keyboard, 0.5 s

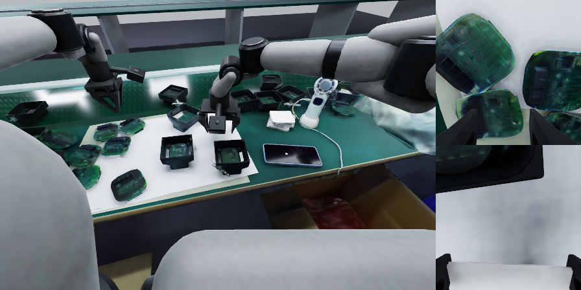R 3 368 429, 0 100 0, -100 0 7, 75. L -311 299 460, 0 100 0, 18 0 -98, 34. Base. Camera 418, -1 72 70, 100 1 0

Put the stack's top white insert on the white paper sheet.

R> d1 f33 s2 k1 l1 x4
